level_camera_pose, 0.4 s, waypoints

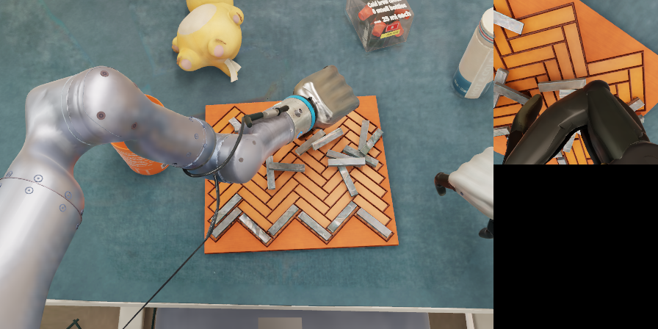R 272 776 292, -28 94 -21, -60 0 80, 72, tips -38 85 122, -51 143 130, -52 80 88, -62 79 67, -76 79 55. L 74 807 466, -1 100 -9, 84 5 54, 71, tips 23 83 127, 39 142 134, 41 76 89, 54 80 72, 68 78 57. Camera 862, -6 90 44, 100 6 0
R568694323472594479440500580072t500500500i500500500m500500500r500500500l500500500 L519702366499600491584505554071t500500500i500500500m500500500r500500500l500500500

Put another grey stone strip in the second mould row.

R568694323472594479440500580077 L520703367499600491584506553077t500501499i500499500
